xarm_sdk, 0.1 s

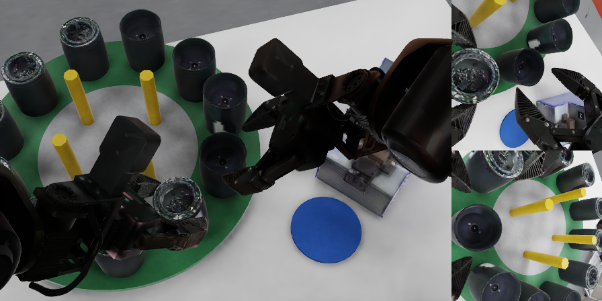R 516 -64 127, 30 59 -75, 87 -49 -4, 83. L 455 14 119, 37 -55 -75, -78 -62 6, 69. Camera 122 13 838, 49 -9 -87, -17 -98 0
right.set_servo_cartesian([516.4, -64.0, 127.2, -176.6, -41.4, 58.3])
right.set_gripper_position(742)
left.set_servo_cartesian([454.6, 14.2, 119.3, 175.2, -41.1, -48.7])
left.set_gripper_position(620)

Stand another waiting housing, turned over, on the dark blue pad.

right.set_servo_cartesian([493.3, -75.7, 147.8, -166.8, -44.4, 47.6])
right.set_gripper_position(747)
left.set_servo_cartesian([451.0, 14.0, 138.5, 165.2, -43.9, -37.9])
left.set_gripper_position(412)
